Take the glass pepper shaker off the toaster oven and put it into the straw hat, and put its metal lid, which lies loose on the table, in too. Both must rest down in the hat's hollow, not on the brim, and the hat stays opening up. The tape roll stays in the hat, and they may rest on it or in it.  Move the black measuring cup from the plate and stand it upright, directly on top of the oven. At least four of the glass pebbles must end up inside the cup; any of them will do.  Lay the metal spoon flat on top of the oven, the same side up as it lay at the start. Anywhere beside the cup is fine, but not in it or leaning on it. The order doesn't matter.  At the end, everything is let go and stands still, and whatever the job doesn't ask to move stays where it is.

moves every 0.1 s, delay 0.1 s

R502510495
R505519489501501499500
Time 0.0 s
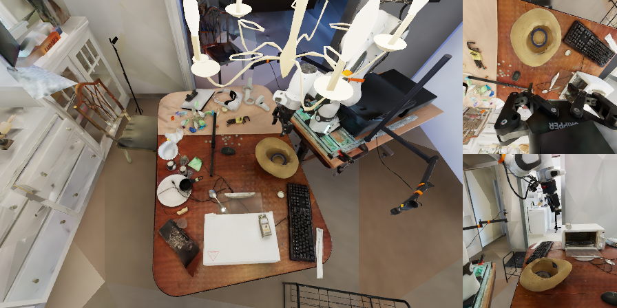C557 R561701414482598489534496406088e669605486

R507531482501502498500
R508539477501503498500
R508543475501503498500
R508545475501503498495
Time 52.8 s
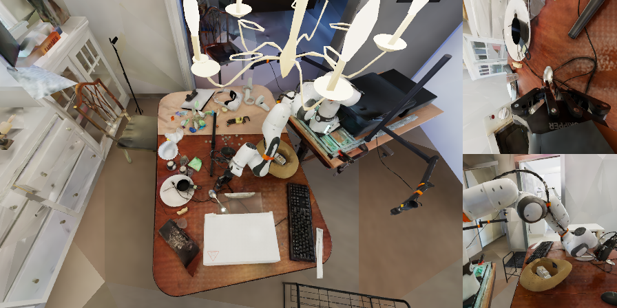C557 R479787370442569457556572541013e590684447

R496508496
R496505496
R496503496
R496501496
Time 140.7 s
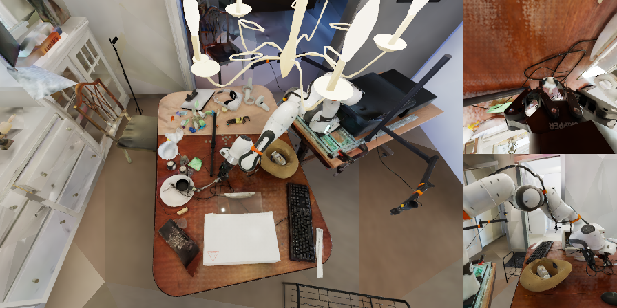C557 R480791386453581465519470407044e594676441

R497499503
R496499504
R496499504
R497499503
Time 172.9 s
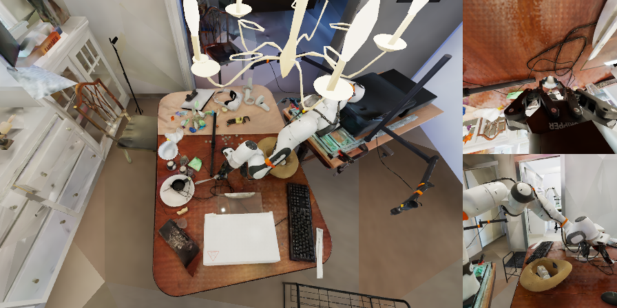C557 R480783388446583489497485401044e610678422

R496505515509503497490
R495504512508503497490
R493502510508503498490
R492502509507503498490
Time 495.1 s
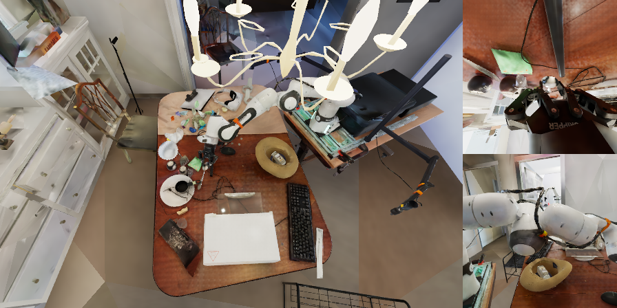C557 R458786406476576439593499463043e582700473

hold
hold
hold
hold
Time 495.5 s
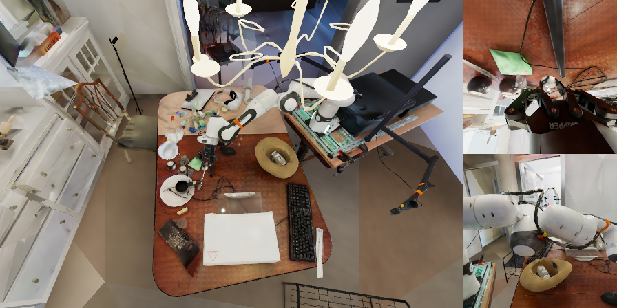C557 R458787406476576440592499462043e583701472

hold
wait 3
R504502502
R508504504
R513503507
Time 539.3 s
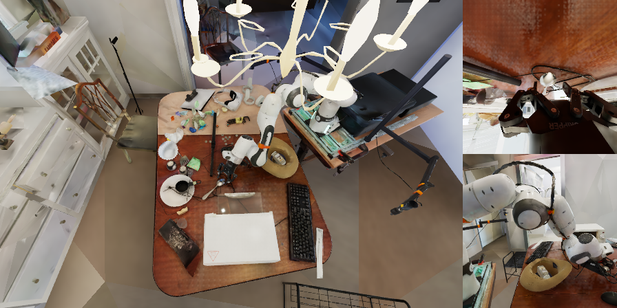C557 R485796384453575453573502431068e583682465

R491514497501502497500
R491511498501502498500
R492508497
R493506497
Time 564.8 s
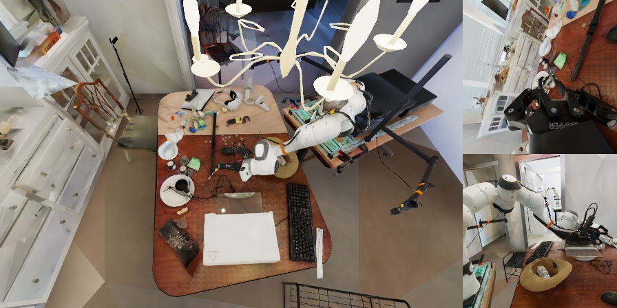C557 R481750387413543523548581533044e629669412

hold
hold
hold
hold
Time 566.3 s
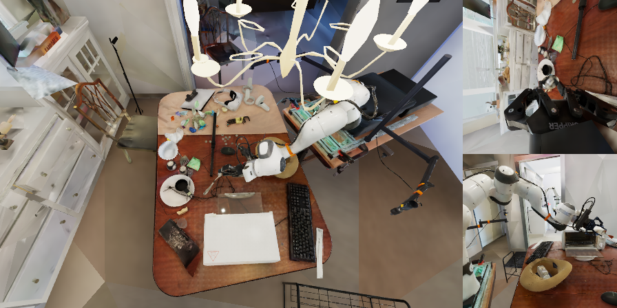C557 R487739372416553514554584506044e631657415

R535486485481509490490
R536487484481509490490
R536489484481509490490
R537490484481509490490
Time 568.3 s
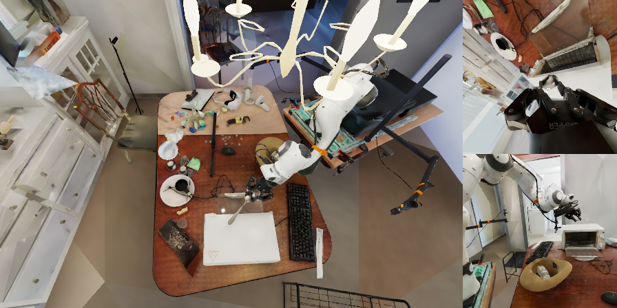C557 R523726330443578473575536445044e633637427

R532511484490497490490
R535511480489497489490
R530511486492498491490
R532511484491498490490
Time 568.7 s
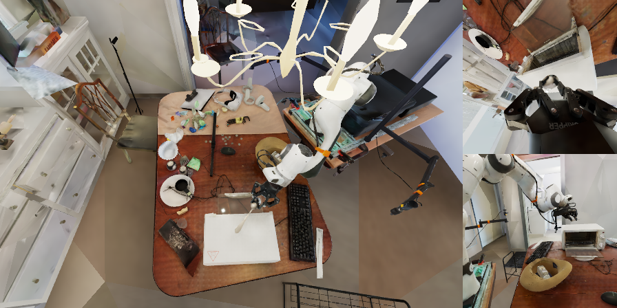C557 R530727322450578463579523443044e630637428

R535511480489498490490
R529511485492498491490
R526518483492498492490
R523526479493498492490
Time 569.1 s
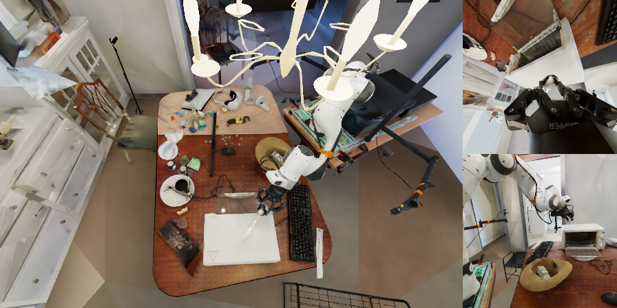C557 R537728314457577454581510442044e628638429

R515536479495498494490
R506543480497499496490
R499544483
R497538486
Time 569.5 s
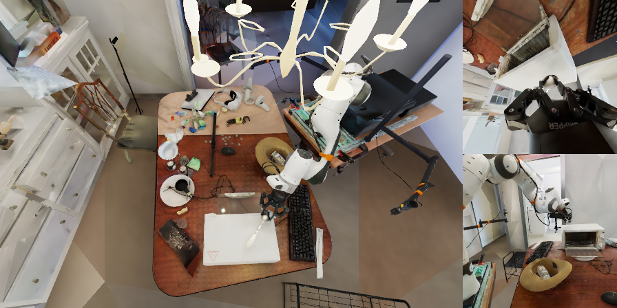C557 R541733309462577449582503442044e625641427

R498533489
R499529491
R501526493
R502524494
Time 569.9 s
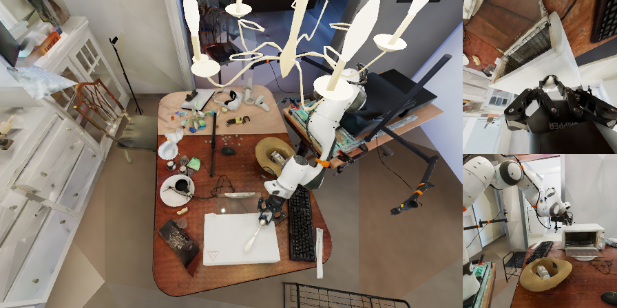C557 R539740306461577449582502442044e623647424

R503523495
R504521497
R504521498
R505522499
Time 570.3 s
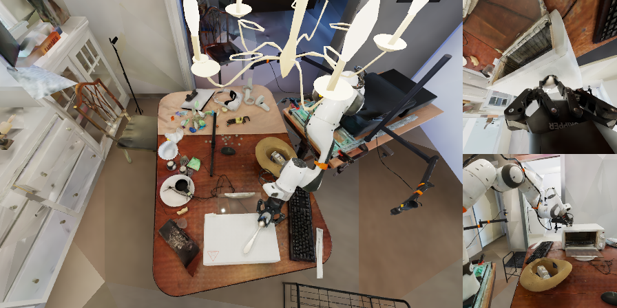C557 R538742305461577448582502442044e622650423

R505522500
R506520500
R506517500
R506515500
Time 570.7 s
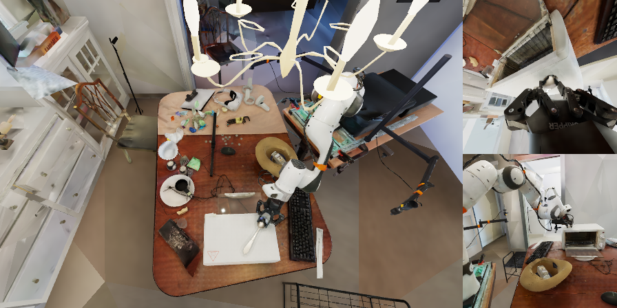C557 R538745305461576448582502442044e622652423

R506514500
R506514500
R506512500
R505509500
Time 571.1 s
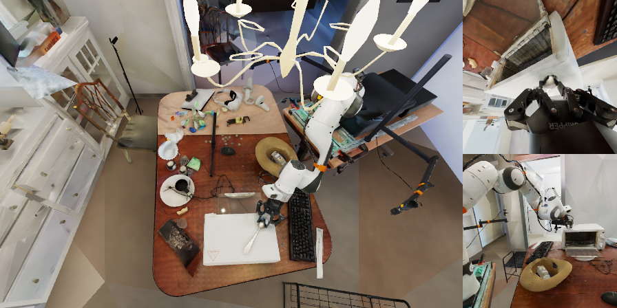C557 R539746304462577448582501442044e622653422

R503504500
R502502501
R502502501
R501502502
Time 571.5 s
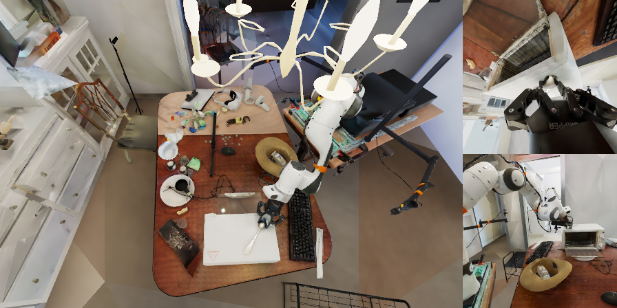C557 R539748304462577448582501443044e622653422

R501502502
R500502502
R500502502
R500502502
R500502502
R500502502
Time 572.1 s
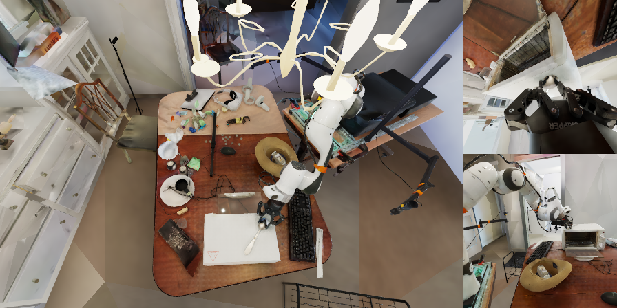C557 R540748304462577448582502443044e622653422

R500502502
R500502502501500500514
R500502502501500500514
R500502502501500500514
R501502502500500499507
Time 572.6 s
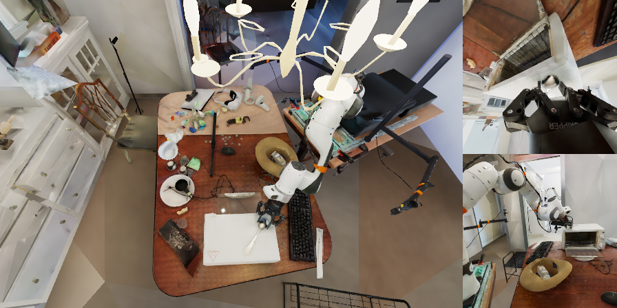C557 R539748304462577448582502443055e622653422

R502501500
R502501500
R502501500
R502501500
R502501500
R502501500
R502500500
R504491502
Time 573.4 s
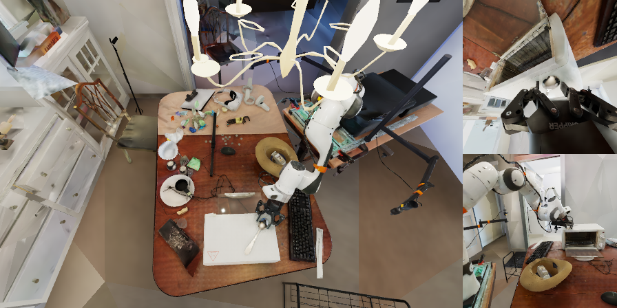C557 R539748305462577448582502443058e622653422

R505481504
R509465510501497500500
R511449515501495500500
R513441526502491501500
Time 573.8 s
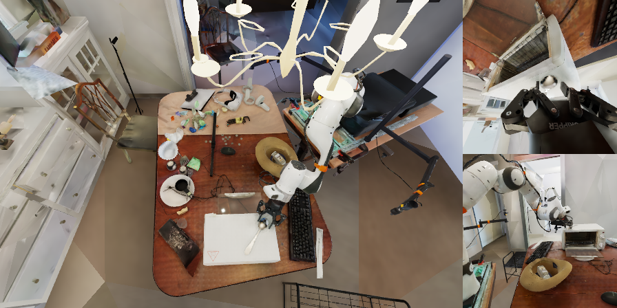C557 R541746305464577448583501444058e622651423

R514439536503489501500
R514456548503488501500
R514474555503488501500
R512489556503489501500
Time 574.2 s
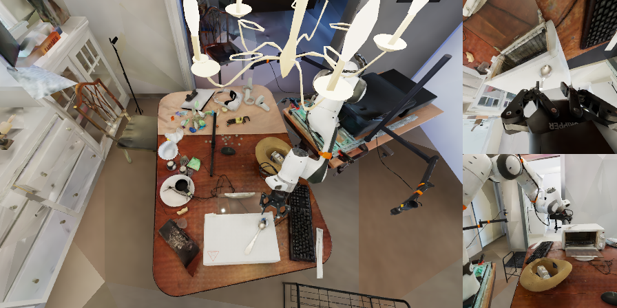C557 R545734311470578445588501452058e621639432

R511497556503489501500
R509499554502490502500
R508498554501490502500
R504494542500493503500
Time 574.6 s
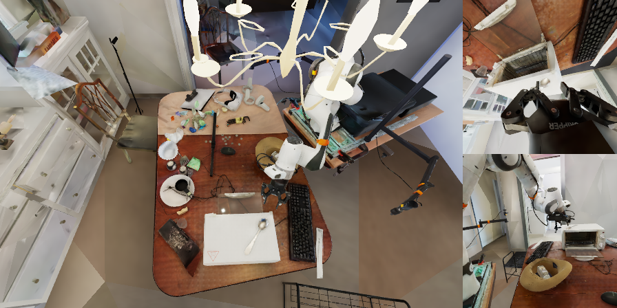C557 R550737326479581446593500464058e616632445

R503494543500493503500
R503494544500492503500
R504496548500491503500
R499494541499494503500
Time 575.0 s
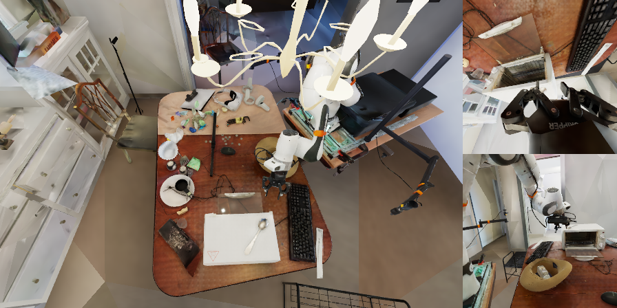C557 R554739337486582445596499474058e613629455

R497496543500494504500
R499497544500493504500
R500499548501492503500
R497497540500495503500
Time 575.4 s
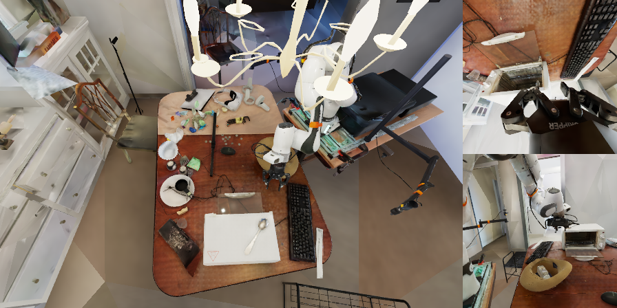C557 R557741350492582444599499485058e609627467

R497499542501494503500
R498501543501493503500
R500502546502491503500
R496501538502494503500
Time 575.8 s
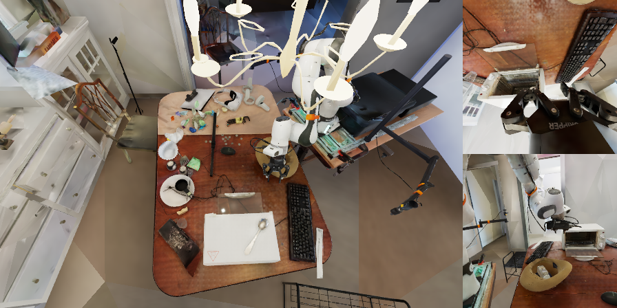C557 R559743361496583444600499492058e608625476

R496502539501493502500
R497503540501492502500
R498504545501491502500
R494503537501493503500
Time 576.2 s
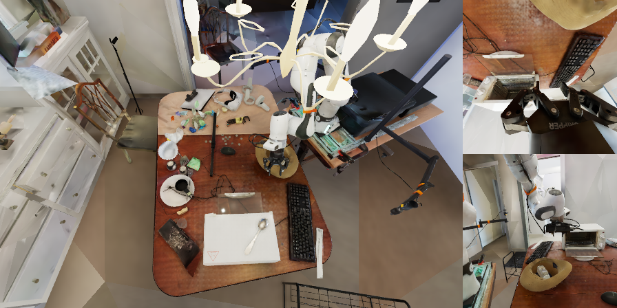C557 R563745372502584445600499501058e608624485

R494504538501493503500
R496505538501492502500
R497506543501491502500
R494503535500494502500
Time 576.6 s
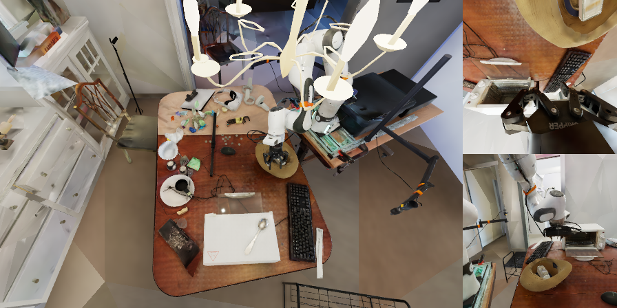C557 R565748384507585447599498511058e609624494

R493504537500494502500
R495505539500492502500
R496506544501491502500
R493504536501493503500
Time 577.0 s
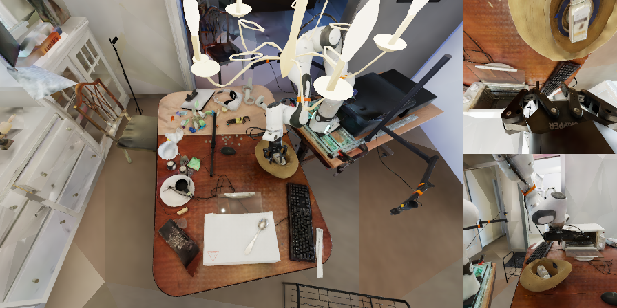C557 R568751395513585449598497520058e611625502

R493504537501494503500
R495505539501493503500
R496506544501491502500
R493505537501493502500
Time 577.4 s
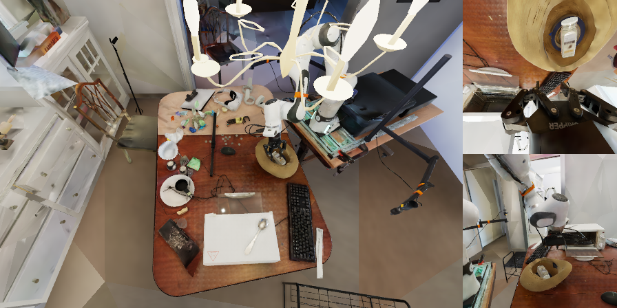C557 R571754406518586452596496529058e613625509

R493505538500494502500
R494506540501493503500
R496507545501491503500
R493505537501494503500
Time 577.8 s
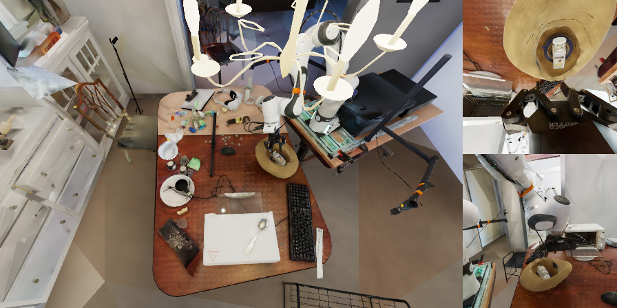C557 R573756417523586455592495538058e616626515

R493506538501494503500
R494508540501493502500
R495509542502492502500
R492507533501495503500e508500509
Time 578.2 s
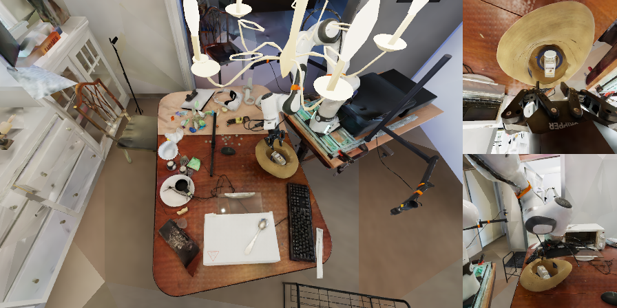C557 R576759428528586458589494546058e619626520

R491513524501497503495
R492518518501498503495
R493521515501499503500
R491519512501499503500
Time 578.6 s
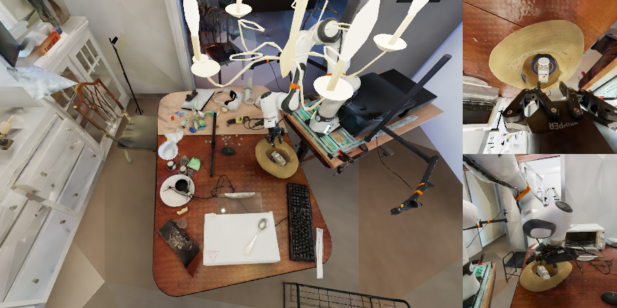C557 R579762434530586460586493551053e620626522

R488517507501500504500
R485515504501501504500
R484514502501502505500
R483513501501502505500
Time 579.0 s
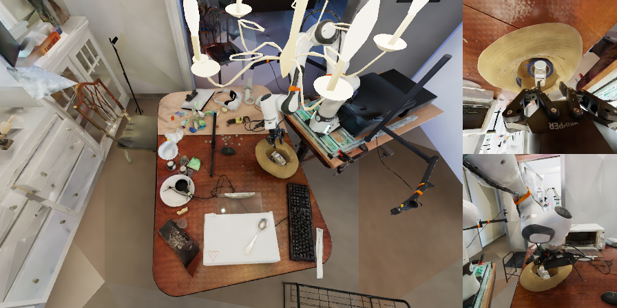C557 R581766436532586461585492553053e618628522

R483513501501503505500
R484513501501503504500
R483511503501503504500
R482508503501503504500
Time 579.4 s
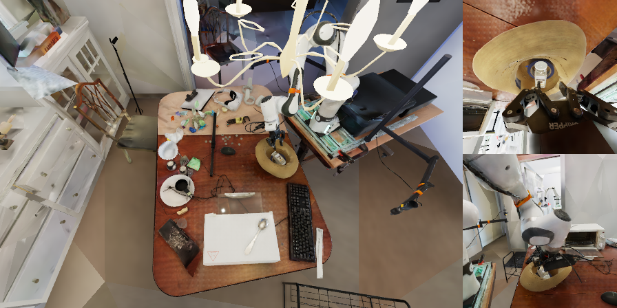C557 R582769435532586461584493553053e616629521

R481506504501503504500
R480505505501503505500
R480504505501503505500
R480504505501503504500
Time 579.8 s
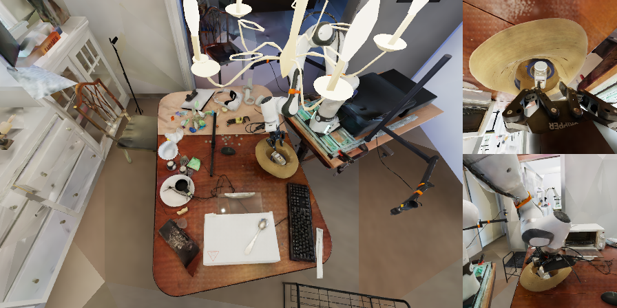C557 R581770434532586461584493553053e615630521

R484503504501503503500
R488502502501503502500
R493501500
R498500499
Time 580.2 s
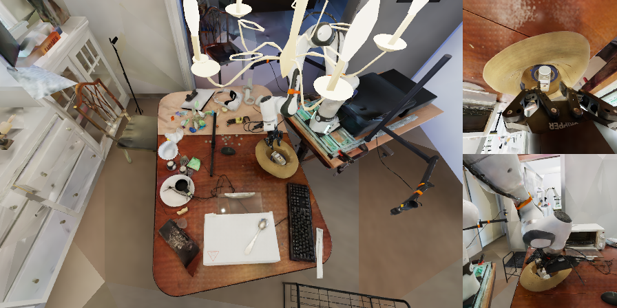C557 R577771436528588460586496551053e615630521

hold
hold
hold
hold
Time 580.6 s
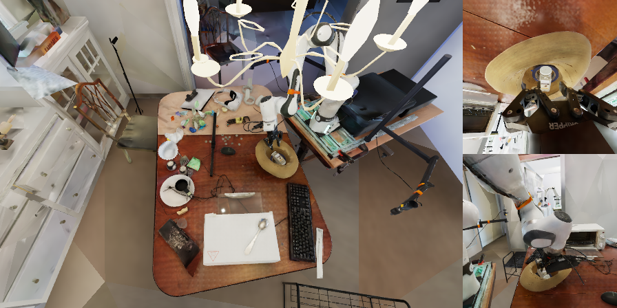C557 R577771435527588461586496550053e614630521

R501503498499501502500
R502507496497502504500
R505511495496503506500
R508513494496503506500
R510513493496504506500
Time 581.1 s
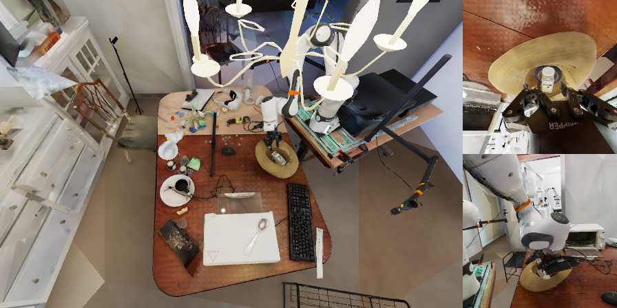C557 R576772434522588458588501548053e614631521

R509513493496504507500
R508514493496503506500
R508515493497503505500
R507516492498502503500
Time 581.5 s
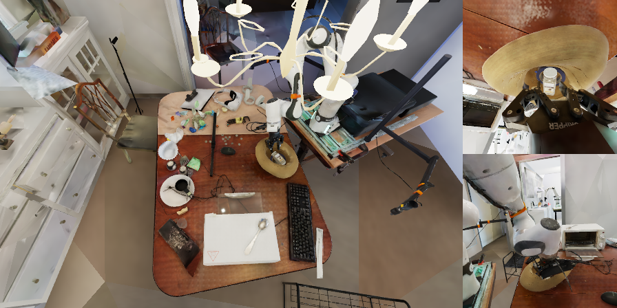C557 R577776432515587453589509545053e611633521

R506517492
R505513494
R504512495
R501510497
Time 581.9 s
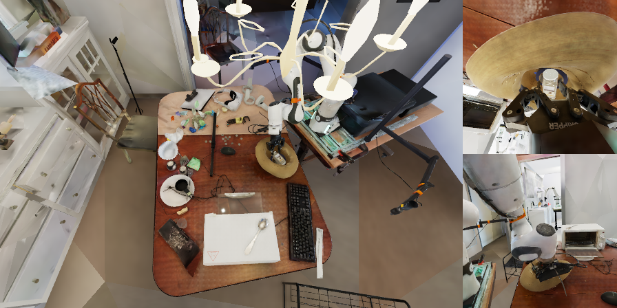C557 R579781430512587452589511543053e606636519

R500510497
R499508498
R500508497
R501509498
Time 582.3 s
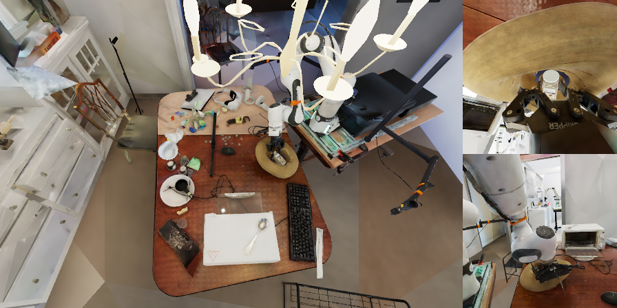C557 R579783429512587452589512543053e604638517

R501509498
R501507499
R501505500
R501503502
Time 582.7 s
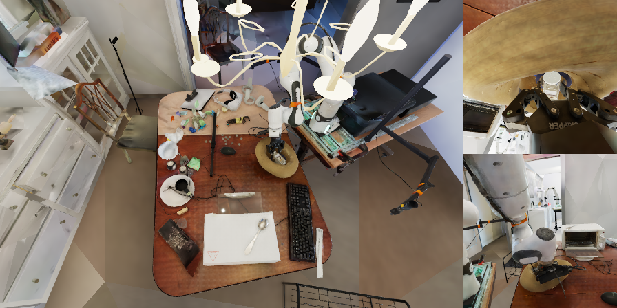C557 R579785428512587452589512543053e602639516

R501502502
R501502503
R501502502
R501502502
hold
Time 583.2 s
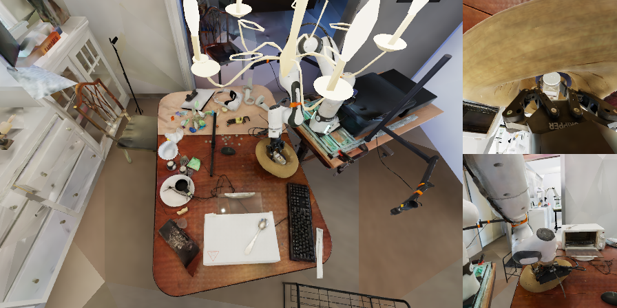C557 R579786428512587452589511543053e602640516

hold
hold
hold
R500499500500499500460
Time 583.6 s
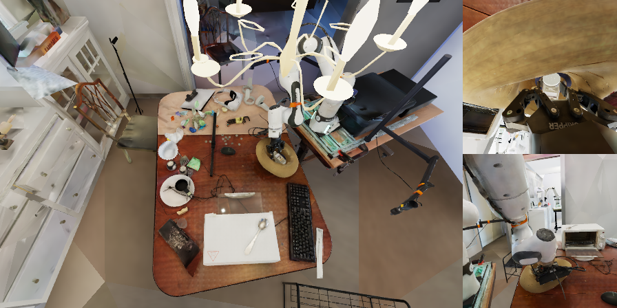C557 R579786428512587452590511543053e602640516

R500499500500499500460
R500500500500500500460
R500500500500500500460
R500500500500500500460
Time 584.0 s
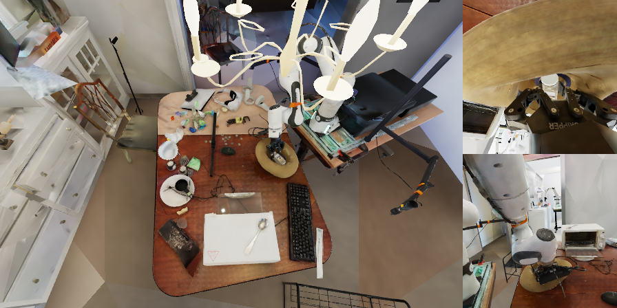C557 R579786428512587452589511543045e602640516

R500500500500500500460
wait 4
R500493501
R499486502
R499477502
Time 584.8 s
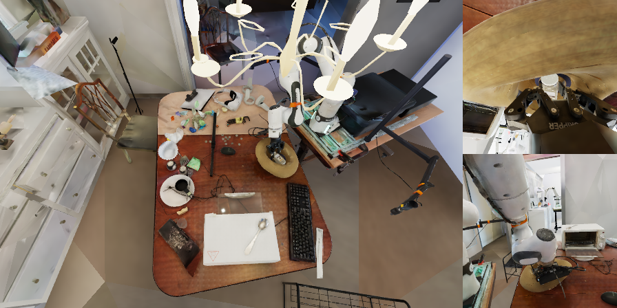C557 R579786428512587452589512543044e602640516

R500470504
R501462507
R503457509
R504452511503500499490
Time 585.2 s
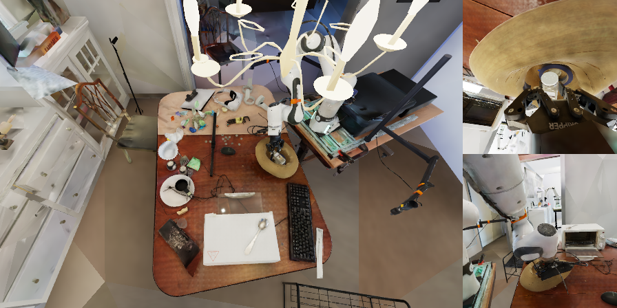C557 R577778427512586450589513543044e607637520

R505451511504500499490
R506451512504500499490
R506453511504500499490
R506459511504501499490
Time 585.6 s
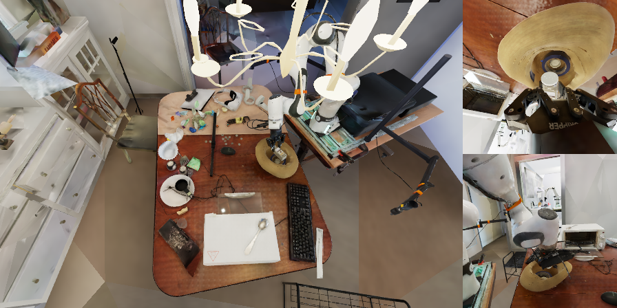C557 R576764427512586450589513544044e618630525

R506465509503501499490
R506478507503501499490
R506488505
R506495504
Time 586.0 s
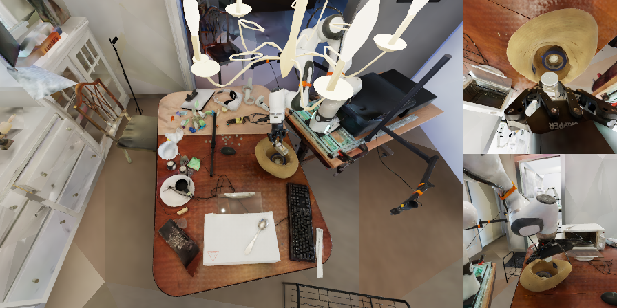C557 R576754429512586451589513544044e628625528

R505498503
R504498503
R504498503
R503498503
